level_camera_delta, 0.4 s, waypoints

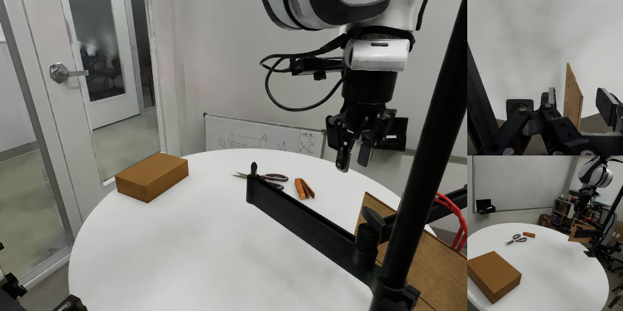R 210 223 446, 0 100 0, 90 0 43, 48. Camera 473, 0 42 91, 100 0 0

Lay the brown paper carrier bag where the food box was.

R542512464501498501501
